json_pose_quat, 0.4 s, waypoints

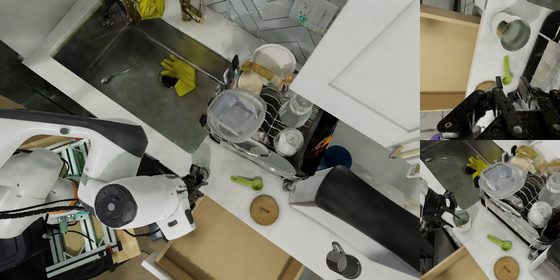R 463 -160 441, 38 -2 -92, 61 76 24, 31. Camera 473 -203 1171, 8 22 -97, 94 -34 0
{"arm": {"position": [0.463, -0.160, 0.441], "rotation": [0.184, 0.344, 0.919, 0.060], "gripper": 0.031}}

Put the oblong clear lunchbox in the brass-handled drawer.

{"arm": {"position": [0.538, -0.015, 0.476], "rotation": [0.222, 0.447, 0.867, 0.014]}}
